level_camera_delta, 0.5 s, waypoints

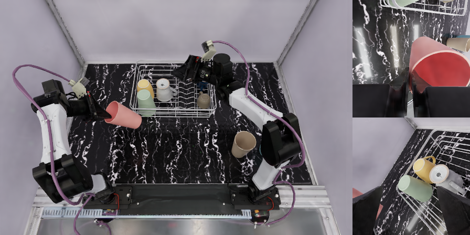R 13 673 608, -77 15 62, 56 63 54, 87. L -275 725 435, 59 65 48, 74 -67 -1, 5. Camera 952, -1 86 50, 100 1 0

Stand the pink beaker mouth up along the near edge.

R443590545523485457501 L395562451492502549495
